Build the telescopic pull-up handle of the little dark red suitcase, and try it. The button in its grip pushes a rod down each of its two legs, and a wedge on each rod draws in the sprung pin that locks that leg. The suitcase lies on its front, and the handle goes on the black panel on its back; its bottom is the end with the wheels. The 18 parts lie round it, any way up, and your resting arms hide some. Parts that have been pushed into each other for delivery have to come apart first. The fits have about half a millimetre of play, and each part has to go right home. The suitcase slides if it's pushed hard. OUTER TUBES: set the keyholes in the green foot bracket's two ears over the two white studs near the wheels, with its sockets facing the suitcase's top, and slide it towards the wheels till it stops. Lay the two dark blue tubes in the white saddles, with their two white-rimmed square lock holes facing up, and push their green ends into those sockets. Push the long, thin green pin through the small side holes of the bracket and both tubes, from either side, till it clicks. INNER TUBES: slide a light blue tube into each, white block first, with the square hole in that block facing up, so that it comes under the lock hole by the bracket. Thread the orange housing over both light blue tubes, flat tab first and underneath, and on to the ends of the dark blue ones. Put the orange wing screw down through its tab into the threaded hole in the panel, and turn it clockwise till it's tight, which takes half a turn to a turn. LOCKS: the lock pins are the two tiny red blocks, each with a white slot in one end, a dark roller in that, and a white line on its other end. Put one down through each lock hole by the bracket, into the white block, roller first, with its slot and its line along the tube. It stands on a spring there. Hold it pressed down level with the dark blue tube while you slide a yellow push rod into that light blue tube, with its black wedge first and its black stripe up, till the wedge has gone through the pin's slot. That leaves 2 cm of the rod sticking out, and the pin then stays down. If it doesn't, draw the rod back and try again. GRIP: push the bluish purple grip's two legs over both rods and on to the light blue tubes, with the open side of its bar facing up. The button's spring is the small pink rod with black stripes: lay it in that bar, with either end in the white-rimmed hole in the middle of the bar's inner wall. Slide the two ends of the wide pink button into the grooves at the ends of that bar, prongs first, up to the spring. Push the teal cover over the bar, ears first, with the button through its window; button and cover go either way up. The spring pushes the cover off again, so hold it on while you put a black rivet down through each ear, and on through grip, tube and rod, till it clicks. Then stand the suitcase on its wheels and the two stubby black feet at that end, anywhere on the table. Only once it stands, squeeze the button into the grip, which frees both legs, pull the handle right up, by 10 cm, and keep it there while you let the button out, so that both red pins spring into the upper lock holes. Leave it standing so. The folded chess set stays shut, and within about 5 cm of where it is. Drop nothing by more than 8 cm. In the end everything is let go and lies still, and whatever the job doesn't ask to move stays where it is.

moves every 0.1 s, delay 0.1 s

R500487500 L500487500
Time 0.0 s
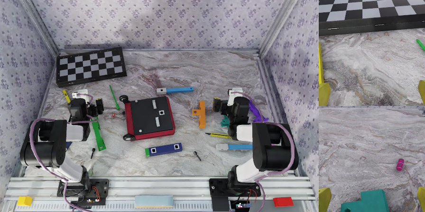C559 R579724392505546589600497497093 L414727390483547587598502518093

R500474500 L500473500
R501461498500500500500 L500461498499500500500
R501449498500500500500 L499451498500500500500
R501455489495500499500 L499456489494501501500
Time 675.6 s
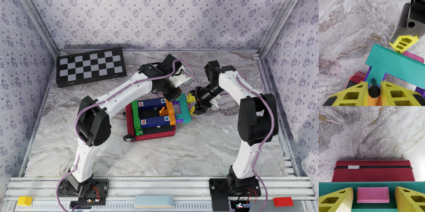C559 R532719376445583490517499401045 L517706386539588528557501418011

hold
hold
hold
hold
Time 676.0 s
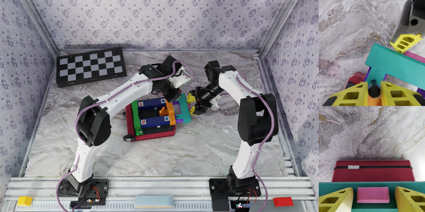C559 R532719376445583490517499401045 L517706386539588528557500418011

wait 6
L499502500
L499506500
L499509500
L500510499
L500509499
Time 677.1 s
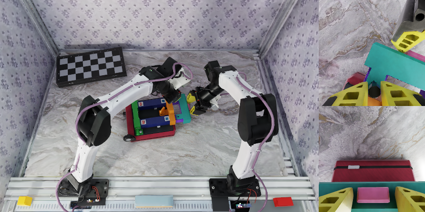C559 R532719376445583490517499401045 L517710386539588527557500418011

L500509499
L498509500
L498509499500500501490
L497509498498500502490
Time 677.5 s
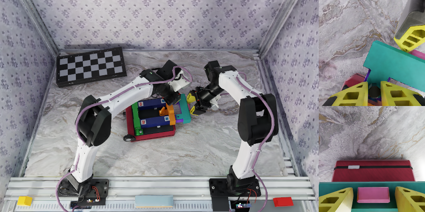C559 R532719376445583490517499401045 L517712386539588528557500418011

L496512496497500503490
L494515496497500504490
L494518494496500505490
L494518494496500505490
L494518495496500505490
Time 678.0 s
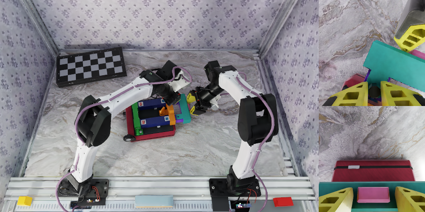C559 R532719376445583490517499401045 L517712386540587528557501418011

L493518495496500505490
L493518495496500505490
L493518495496500505490
L493518495496500505490
L493518495496500505490
L494517495496500505490
L495516496496500505490
L495516496496500504490
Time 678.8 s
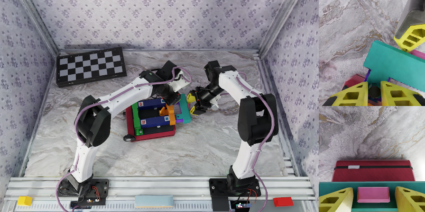C559 R532719376445583490517499401045 L517712386540587528557501418011

L495516496496500504490
L495516496496500504490
L495516496496500504490
L495516496496500504490
L496515496496500504490
L496515495496500504490
L496515495496500504490
L495515496496500504490
L498509497498500502490
L500502499500500500490
L500502499500500500514
L499502499499500501511
L500502499499500501508
L501500499
hold
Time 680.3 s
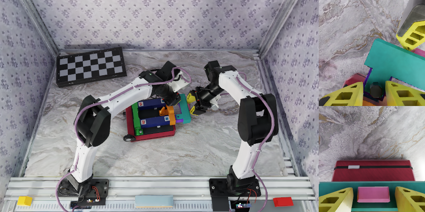C559 R532719376445583490517499401045 L516713386539587528557501418021

hold
L497487498
L493473496
L485461495500497500521
L479450496501493499521
L462445495502486499511
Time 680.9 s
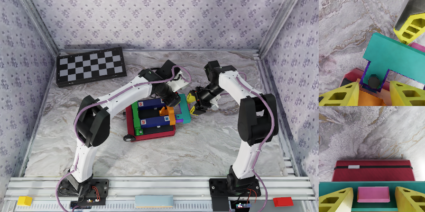C559 R532719376445583490517499401045 L514712383536590525558499418041

L445438497502479499500
L428446496501474502500
L420460496499472503500
L422481490496474506500
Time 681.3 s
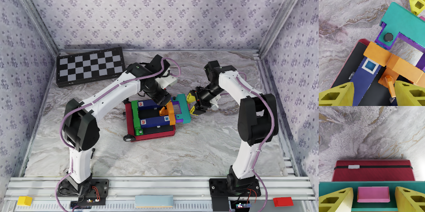C559 R532719376445583490517499401045 L495702379526594524573497432041

L426493486494476507500
L430500481492479507500
L433502479492480506500
L436504476491482506500
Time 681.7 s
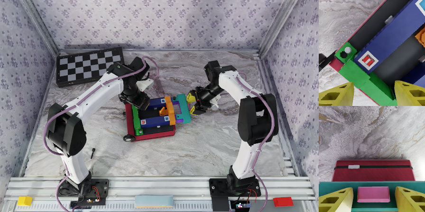C559 R532719376445583490517499401045 L475707373512598514585497448041

L439506473491483506500
L441508469489485506500
L443510466488486506500
L445510463486487506500
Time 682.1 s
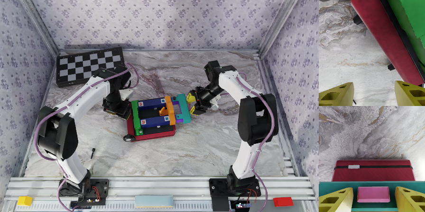C559 R532719376445583490517499401045 L452716360500600492594498467041

L447511460485488506500
L452509459484490506500
L455508459484491505500
L463507466488494504500
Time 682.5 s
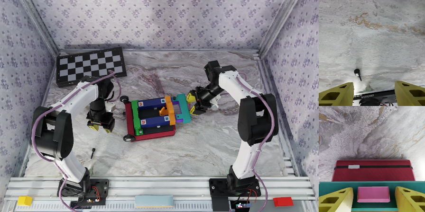C559 R532719376445583490517499401045 L437723347496595470598498481041

L469508472490497504500
L481509483496500503500
L488511491
L493508499503502501500
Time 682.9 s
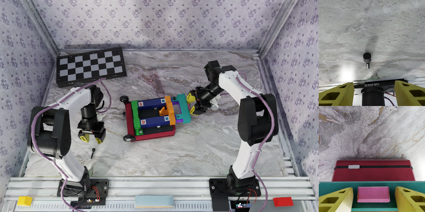C559 R532719376445583490517499401045 L429727336496590456599498487041

L495504507506502501500
L495500512507502501500
L495499511507502501500
L495499510506502501500
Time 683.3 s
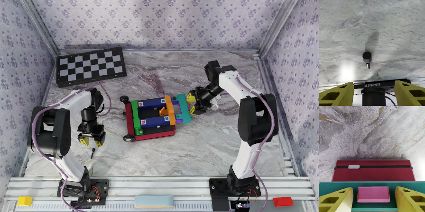C559 R532719376445583490517499401045 L429729334495589455599498487041

L495499510506501501500
L496498509505501501500
L498498507505501500500
L499497505504501500500
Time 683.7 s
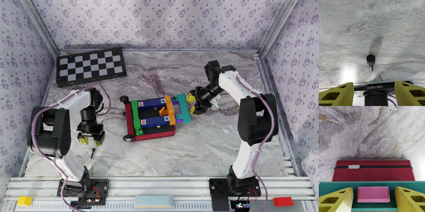C559 R532719376445583490517499401045 L428730336494590457599499486041

L500497504503500500500
L500497503
L500498502
L501499502
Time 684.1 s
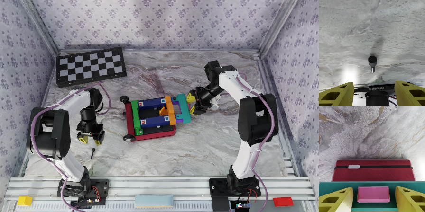C559 R532719376445583490517499401045 L428729337494591459599500485041

L501499502
L501499502
L501498502
L501499502
L501499501
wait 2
L500510496
L500520494
L499526492
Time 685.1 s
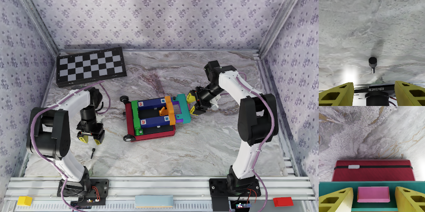C559 R532719376445583490517499401045 L428730337494591460599500485041

L499528489
L499526491
L499526492
L499521492
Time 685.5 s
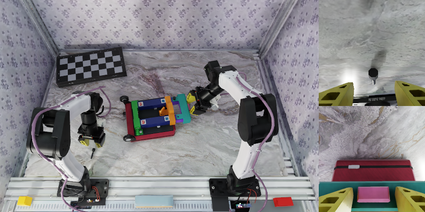C559 R532719376445583490517499401045 L428736336494592462599500485041

L499516492497500500500
L500512492496500500500
L499510492496500500500
L499510490495500500500
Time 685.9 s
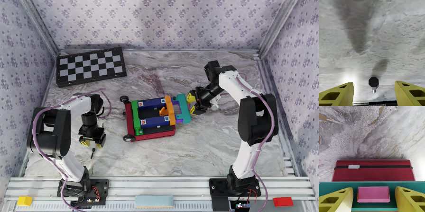C559 R532719376445583490517499401045 L428737336494593463599500485041

L499509490495500500500
L499508491496500500500
L500504495
L500502498
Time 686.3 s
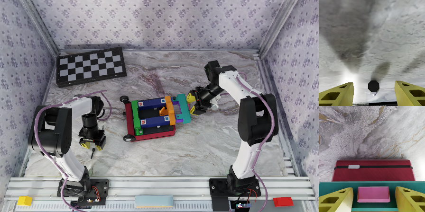C559 R532719376445583490517499401045 L427740334494591460599500485041

hold
hold
L500500499499500500460
L501500499499500500460
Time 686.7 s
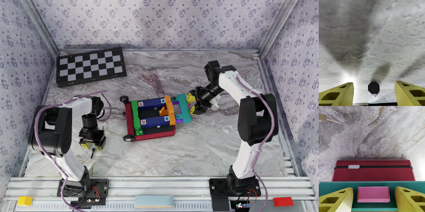C559 R532719376445583490517499401045 L427740334494592460599500485030

L501499499499500500481
L501499500500500500490
L500499499500500500490
L500499499500500500490
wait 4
L501484499500501500490
L502468499501502500490
L506449499507508501490
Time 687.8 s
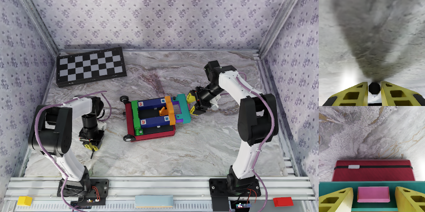C559 R532718376445583490517499401045 L427738333494591459599500485011

L510435503514513502490
L520430505521520504490
L526430507525523505490
L535437514529523504490
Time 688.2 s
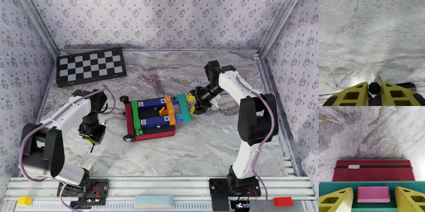C559 R532718376445583490517499401045 L433722336489597478595504470011

L540443521532520502490
L548451529534516498490
L555456535535513495490
L563462541536509489490
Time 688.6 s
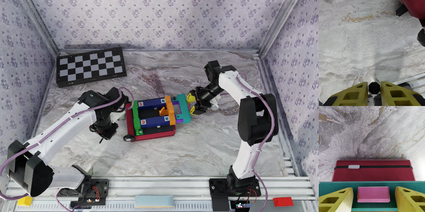C559 R532718376445583490517499401045 L448707339487599508584515447011

L571464546538508483490
L578467548537506478490
L585467549536505475490
L590469548534504471490
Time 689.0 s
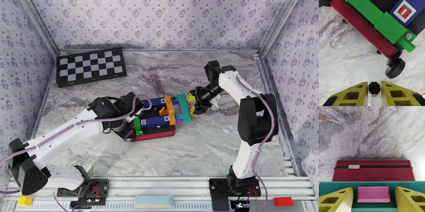C559 R532718376445583490517499401045 L466702346500594535577523440011

L594470546532504468490
L595471542529504465490
L595473537526504463490
L589474531523504463490
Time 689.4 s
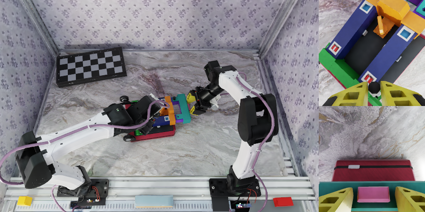C559 R532718376445583490517499401045 L490700355523581553576519438011

L584471527520504463490
L572470523517503466490
L562470519514503469490
L547477514511502474490
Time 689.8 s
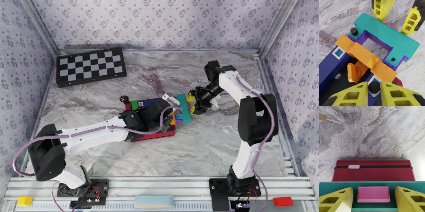C559 R532718376445583490517499401045 L511702361543566562577509436011

L535482510509501479490
L527487508508501483490
L522492506507501486490
L518492505505501488490
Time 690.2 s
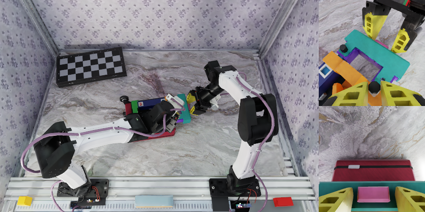C559 R532718376445583490517499401045 L516702363550558564577505436011

L515492503504501490490
L514492502503501492490
L513492502503501493490
L512492502503501493490
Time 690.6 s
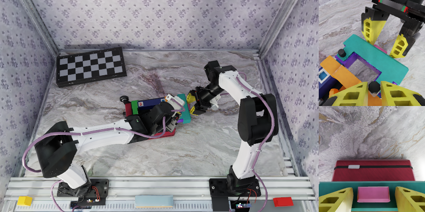C559 R532718376445583490517499401045 L517702363551556565577504436011

L512492501502501493490
L511492501502501494490
L509491501502500494490
L507487503503500494490
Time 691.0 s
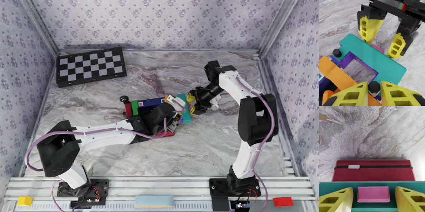C559 R532719376445583490517499401045 L518704363552556564576503436011

L506487503503499494490
L505487503503500495490
L505487503503500495490
L505488502502500495490
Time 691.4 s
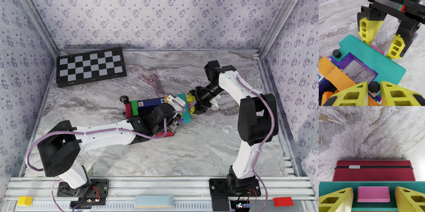C559 R532719376445583490517500401045 L518704363553555565577502436011

L504490501502500496490
L501496500
L497501499
L496503499499500503490
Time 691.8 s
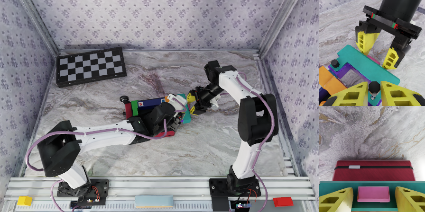C559 R532719376445583490517500401045 L521700364556550566577499436011

L496503499499500503490
L496503500499500503490
L496503499499500503490
L496503500
L497501500
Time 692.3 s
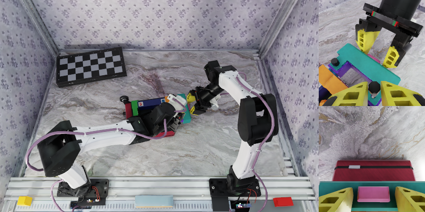C559 R532719376445583490517500401045 L520701364555551566577500436011

hold
L499498500
L500497500
L501496501
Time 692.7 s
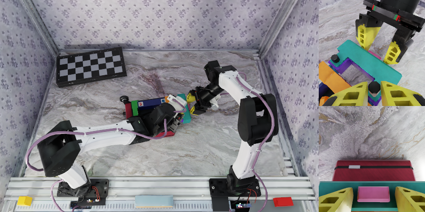C559 R532719376445583490517500401045 L520702363555552565577500436011

L501496501
L501496501
L501496500
L501496500
L501497502
L502498504
L502498504
L502498503
L502499503
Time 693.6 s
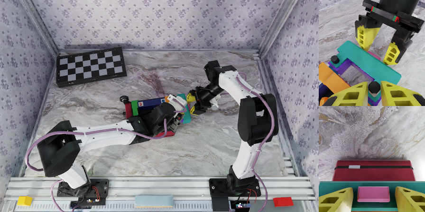C559 R532719376445583490517500401045 L520701363555552565576501435011

L501500503
L501500503
L501500503
L501500503
L501500503
L501501502
L501501501
L501502500
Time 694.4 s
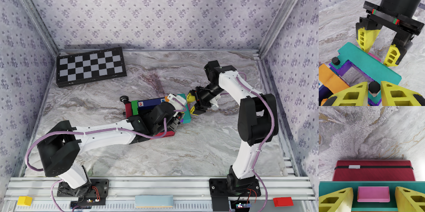C559 R532719376445583490517500401045 L520701364555552565576500435011

L501502501
L501502501
hold
L501503500
L501505500
L501506500
L500508500
L499508500
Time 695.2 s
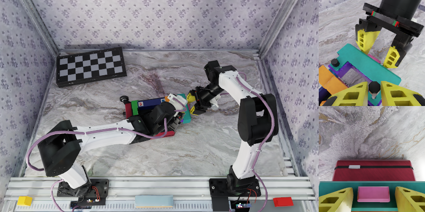C559 R532719376445583490517500401045 L521701364556551566576500435011

L499509499
L498511499
L498512499
L497513498
